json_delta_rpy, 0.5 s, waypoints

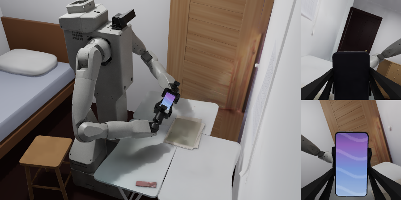R 414 -4 205, 11 93 35, 95 1 -32, 71. L 427 8 243, 12 -94 33, -95 -1 32, 70. Camera 860 -1506 1301, -29 77 -56, 94 35 0

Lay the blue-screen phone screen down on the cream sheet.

{"right": {"position": {"x": 0.0, "y": 0.7, "z": 0.7}, "rotation": {"roll": 0.1, "pitch": -0.1, "yaw": -0.4}, "grip": 1.00}, "left": {"position": {"x": 0.9, "y": -0.4, "z": -0.2}, "rotation": {"roll": 0.0, "pitch": 0.0, "yaw": 0.1}, "grip": 0.32}}
